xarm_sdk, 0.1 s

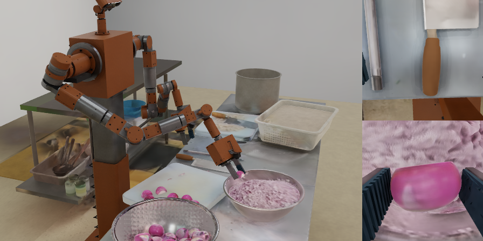R 681 -140 133, 61 -24 -76, -27 -96 8, 49. L 350 185 115, 27 -2 -96, -3 -100 1, 87. Camera 988 -1677 933, -32 88 -34, 94 34 0
right.set_servo_cartesian([681.0, -139.8, 133.4, 173.6, -40.5, -11.7])
right.set_gripper_position(478)
left.set_servo_cartesian([350.0, 185.0, 115.4, 179.4, -15.9, -1.4])
left.set_gripper_position(843)

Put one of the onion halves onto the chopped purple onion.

right.set_servo_cartesian([691.0, -138.7, 120.5, 173.7, -40.3, -11.7])
right.set_gripper_position(74)
left.set_servo_cartesian([349.7, 184.9, 115.2, 179.4, -16.0, -1.3])
left.set_gripper_position(850)
